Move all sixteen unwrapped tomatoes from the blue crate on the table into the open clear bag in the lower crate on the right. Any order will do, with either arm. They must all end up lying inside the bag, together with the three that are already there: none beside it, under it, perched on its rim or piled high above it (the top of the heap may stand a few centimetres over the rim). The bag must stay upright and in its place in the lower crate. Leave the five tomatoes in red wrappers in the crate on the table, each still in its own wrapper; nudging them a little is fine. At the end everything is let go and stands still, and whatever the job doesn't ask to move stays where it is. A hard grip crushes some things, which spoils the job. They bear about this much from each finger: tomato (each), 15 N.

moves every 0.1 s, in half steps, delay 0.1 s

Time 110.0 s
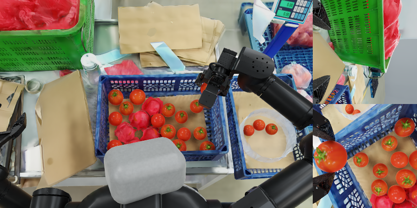C567 R552743365501599514411494545067e608678293 L375724342532526591594499467093e411750245

R565490479500510504500
R565492479500510504500
R565498477500510504500
R565504475500510504500
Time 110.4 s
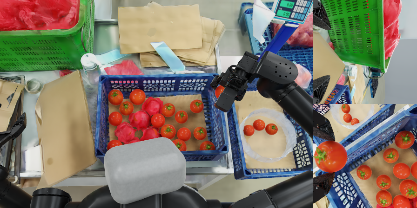C567 R566742361499599514415492551067e614677284 L375724342532526591594499467093e411750245

R563512473498510504500
R561516473498510504500
R561520473498512504500
R563524473498512504500
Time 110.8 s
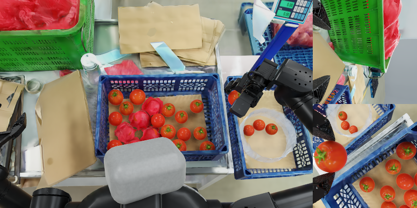C567 R578746355497599513418490557067e618677274 L375724342532526591594499467093e411750245

R561530475498510504500
R561534475498512504500
R557538475496512504500
R555540473496512502500
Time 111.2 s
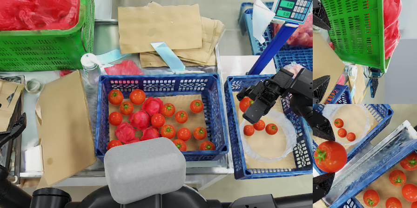C567 R589752351495599511423489563067e621678267 L375724342532526591594499467093e411750245

R551544474498510502500
R549548474498510504500
R547552474496512504500
R547552476496512502500
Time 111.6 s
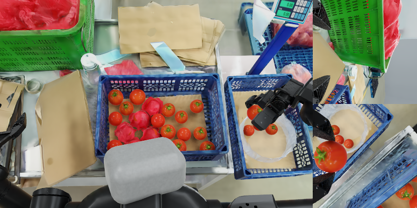C567 R599762346493599510428488568067e622678262 L375724342532526591594499467093e411750245

R541556478496510502500
R539558478498510502500
R535560478498510502500
R535560480496510502500
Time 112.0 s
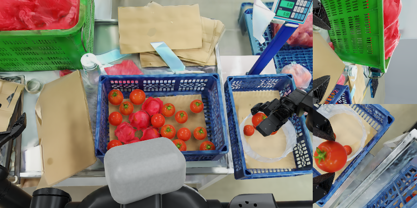C567 R606773342492599510433488573067e622679261 L375724342532526591594499467093e411750245

R531564482496510502500
R527566483496510502500
R523566483496510502500
R521566487496508502500
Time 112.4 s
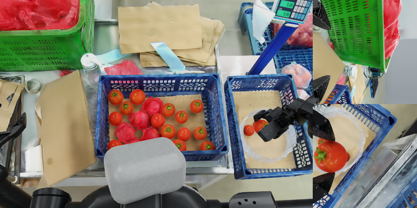C567 R611786339491599508438488578067e621682263 L375724342532526591594499467093e411750245

R519568489496508502500
R517570489498508502500
R515570489498508502500
R513572489496508502500
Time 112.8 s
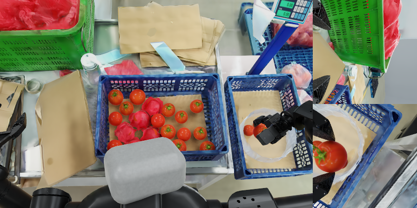C567 R614800338490599507443488581067e620686268 L375724342532526591594499467093e411750245

R508572492496508502500e487542523
R506570494496508502500e485546521
R502570494498508502500
R502570496498506500500
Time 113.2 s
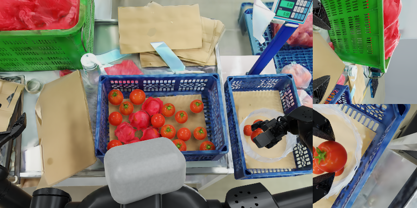C567 R615814337488599506447489584067e617694273 L375724342532526591594499467093e411750245

R502572498
R502570498
R502542496
R502534498
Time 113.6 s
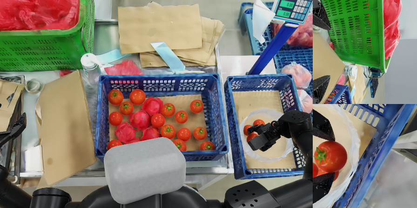C567 R615827336489599505448490585067e612702279 L375724342532526591594499467093e411750245

R502536502
R498540500
R500528498
R502522500
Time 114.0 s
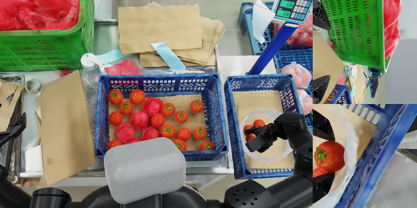C567 R615834337489599505448490585067e608706282 L375724342532526591594499467093e411750245

R500518500
R500516500
R500514500
R502516500
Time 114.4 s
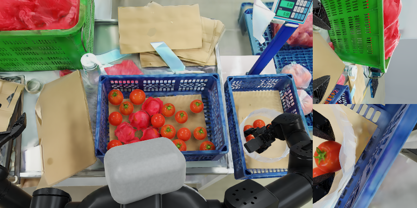C567 R614837337489599505448490585067e606709284 L375724342532526591594499467093e411750245

R502516502
R502514500
R502506500
hold
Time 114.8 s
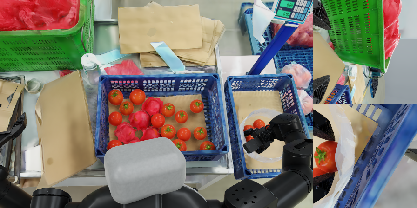C567 R614840337489599505448490585067e603712285 L375724342532526591594499467093e411750245

hold
hold
R502498502500502500514
R502498502500502500510
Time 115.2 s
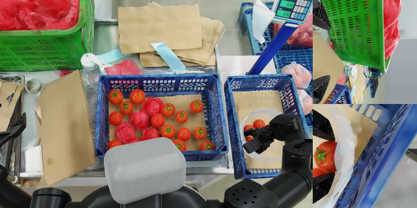C567 R614840337489599505448490585069e603712285 L375724342532526591594499467093e411750245

R500496502500500500507
R500494500
R502482502
R502472502
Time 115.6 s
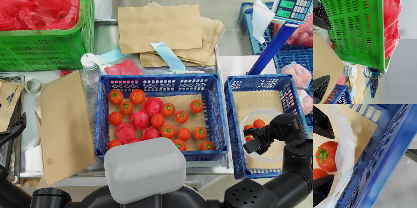C567 R615838336489599505448490585076e605710284 L375724342532526591594499467093e411750245

R502452504
R500436502
R504414508
R507400510
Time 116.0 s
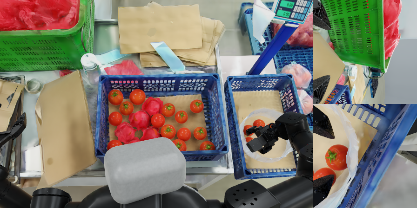C567 R616827335490599504448491585076e612701278 L375724342532526591594499467093e411750245

R511390517
R511388517
R509388518
R509390516
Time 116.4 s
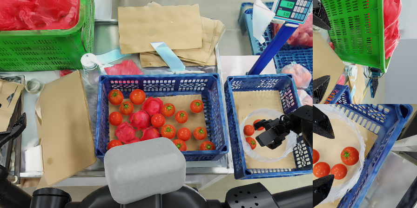C567 R619805337489599504448491585076e618690271 L375724342532526591594499467093e411750245

R505402514
R499416514
R494436510
R492452508
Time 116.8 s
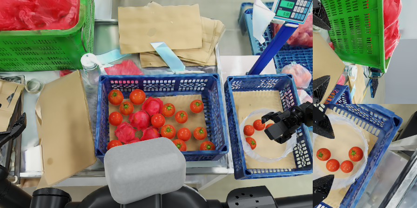C567 R620788339489599505449490585076e621684266 L375724342532526591594499467093e411750245

R494474504
R496490504
hold
hold
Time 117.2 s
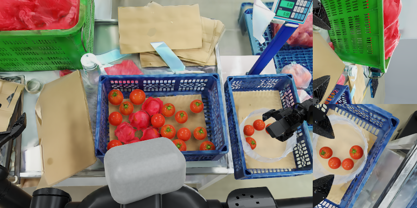C567 R619785339489599505448490585076e621683264 L375724342532526591594499467093e411750245

hold
R490488504
R480478505
R461462510
R451452512500498500500
R433436519502494500500
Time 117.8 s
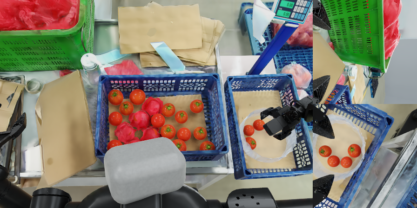C567 R613779340489599504449491585076e621681262 L375724342532526591594499467093e411750245

R423428522502492498500
R413426524502490498500
R411426526500490498500
R415434526500490498500
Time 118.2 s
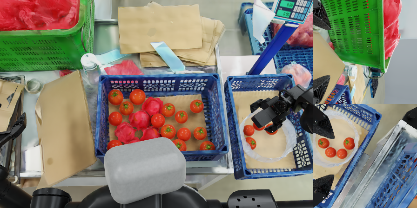C567 R598765344492600503445493583076e621679263 L375724342532526591594499467093e411750245

R419442526502490498500
R429452523500492496500
R433458523500492498500
R435462523500492498500
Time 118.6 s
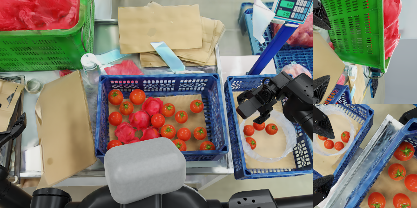C567 R583755348494600502440494580076e620680269 L375724342532526591594499467093e411750245

R437464521500492498500
R433468521502492498500
R435470523500494498500
R435474525500492498500
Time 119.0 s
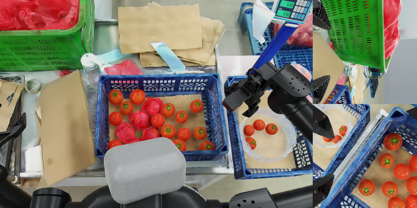C567 R571748352496600501437496578076e617681277 L375724342532526591594499467093e411750245

R433478527500492498500e475518553
R435486527500494498500e471518553
R433494527500494500500
R437506527500494498500
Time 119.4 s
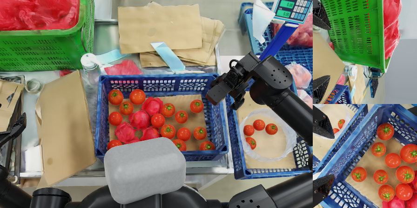C567 R558745357497600501433497575076e611684288 L375724342532526591594499467093e411750245

R437514527500494498500
R445534523498494498500
R453546522
R465560514498496498500
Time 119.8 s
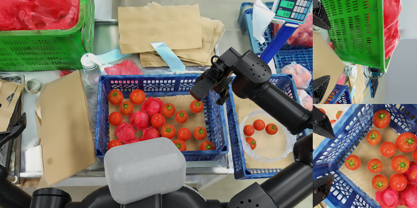C567 R547750362498600501431497572076e605686296 L375724342532526591594499467093e411750245

R474564509498496496500e477508525
R488544503e487496515
R496536502
R496536506500498500500
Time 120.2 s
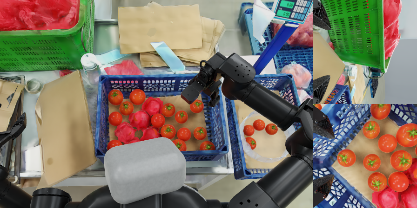C567 R543759364499600501430499571076e602688300 L375724342532526591594499467093e411750245

R496542502
R496534500
R498528498
R498524498
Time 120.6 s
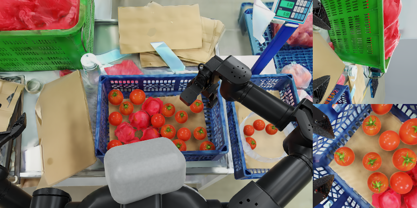C567 R542766364499600501429499570076e601690301 L375724342532526591594499467093e411750245

R500522500
R500518500
R500518500
R498518500
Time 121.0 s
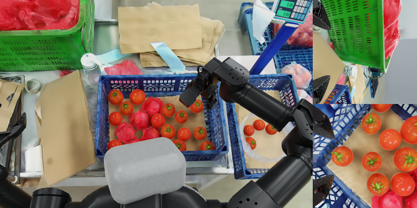C567 R542769364499600501429499570076e600691301 L375724342532526591594499467093e411750245

R498518498e496496506
R500512498e496494506
hold
hold
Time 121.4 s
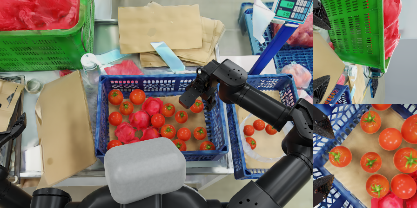C567 R542771364499600500429499570076e600691301 L375724342532526591594499467093e411750245

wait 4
R500522502
R500538502498498498500
R502534498
R500528498
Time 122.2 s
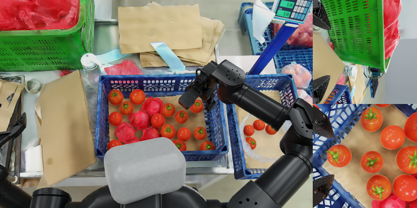C567 R542776364500600499428500570076e599692302 L375724342532526591594499467093e411750245

R502526500
R502522496
R502518498500500500495
R500518500500500500495
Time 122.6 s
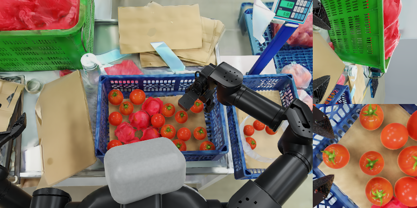C567 R542779365500600500428500570076e598693302 L375724342532526591594499467093e411750245

R500516498500500500495
R500516498500500500494
R500516498500500500494
R502514498500500500494
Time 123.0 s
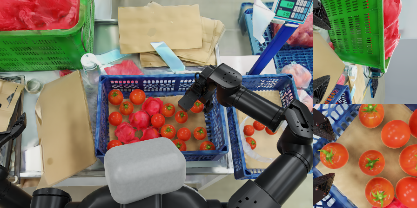C567 R542782365499600500429500570069e598694302 L375724342532526591594499467093e411750245

R500512498500500500494
R502512498500500498494
R500508498500500498494
R500504498500500500494
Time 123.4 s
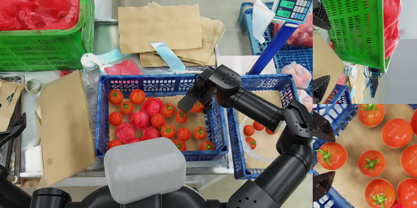C567 R542784364500600500429500570062e597695302 L375724342532526591594499467093e411750245

hold
hold
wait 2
R502486500
R504470500
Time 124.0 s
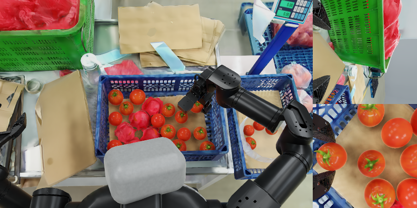C567 R543784364500600500429500570060e598694302 L375724342532526591594499467093e411750245

R504442502
R504424504
R508402504502496500500
R512390503500494500500
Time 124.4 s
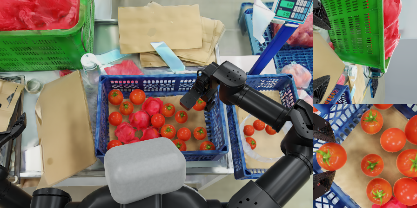C567 R544771363500600498428501569060e600690301 L375724342532526591594499467093e411750245

R520380505502490502495
R526380503502488502495
R540392500502488502495
R546404496502488502507
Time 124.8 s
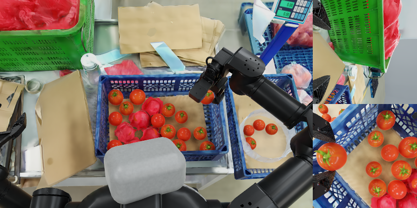C567 R550749362499600498422501562060e605683298 L375724342532526591594499467093e411750245

R560436493500492500500
R563460491502492500500
R565488483500492500500
R565502481500492502500
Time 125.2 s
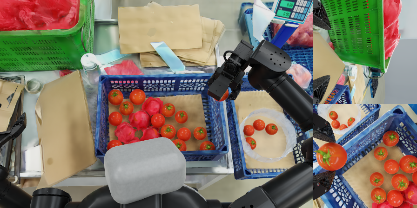C567 R562740359499600498417501556060e609679292 L375724342532526591594499467093e411750245

R563518481498492502500
R561528481498492502500e520492469
R555536479498492500500e515494473
R557538479498492500500
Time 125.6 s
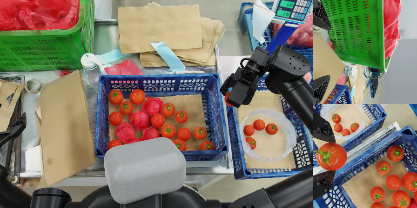C567 R574746355498600496414500550060e613679286 L375724342532526591594499467093e411750245

R553540481500492500500
R555544479498492500500
R551546476498490500500
R551548478498492500500
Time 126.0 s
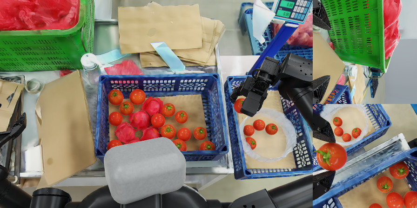C567 R584754351498600496410500543060e615680282 L375724342532526591594499467093e411750245

R549550476498492500500
R547550478498490500500
R547550478498490500500
R547550478498492502500
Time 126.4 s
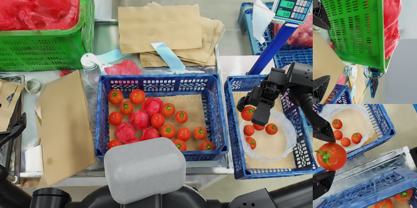C567 R593764347498600495407500536060e616682280 L375724342532526591594499467093e411750245

R545550476498492502500
R545552476498492500500
R543552478498490500500
R543552480498490500500
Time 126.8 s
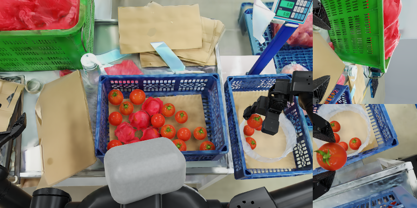C567 R602775342497600494404499529060e616684279 L375724342532526591594499467093e411750245

R539550482500490500500
R537552480500492500500
R535552480498492502500
R537554480498490502500
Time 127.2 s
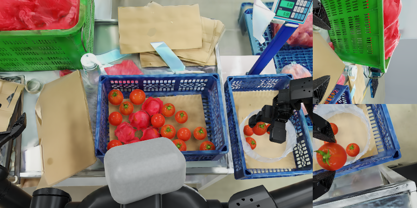C567 R610786337497600493403499522060e616686280 L375724342532526591594499467093e411750245

R535554482500490500500
R533554480498492500500
R531556480498492502500
R531556482498492502500
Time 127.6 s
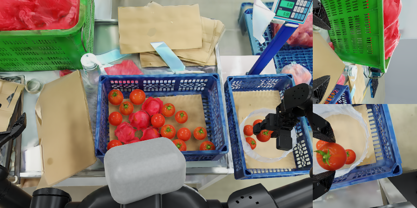C567 R617797334496600493401497516060e615689281 L375724342532526591594499467093e411750245

R531560478498492500500
R529560479498492500500
R527562477498492500500
R527562479498492500500
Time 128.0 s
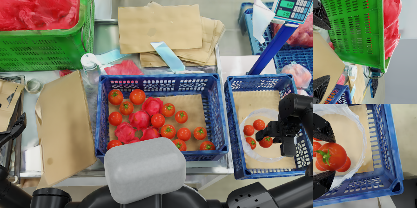C567 R623809330496600492401497510060e613693282 L375724342532526591594499467093e411750245

R525564477498492500500
R525564477498494500500
R521566479
R517566481
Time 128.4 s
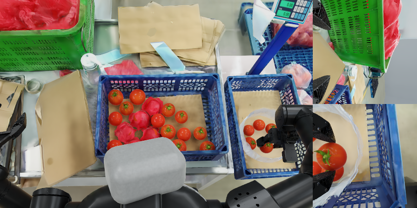C567 R628822327496600491400496506060e610698284 L375724342532526591594499467093e411750245

R509542488
R506534490
R504536498
R500540494
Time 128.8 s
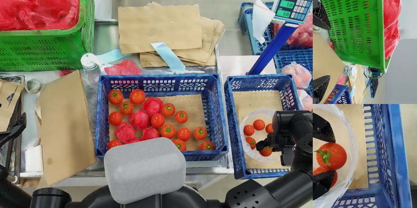C567 R629830325496600491400496506060e606704287 L375724342532526591594499467093e411750245

R500530496
R502522498
R502520500
R502518498
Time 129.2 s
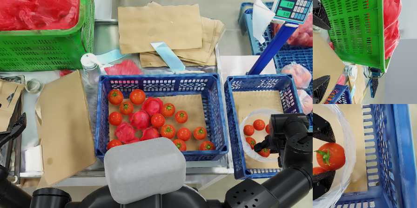C567 R629835325496599491400496506060e603708289 L375724342532526591594499467093e411750245

R500516498
R500514498
R500516500
R502514500
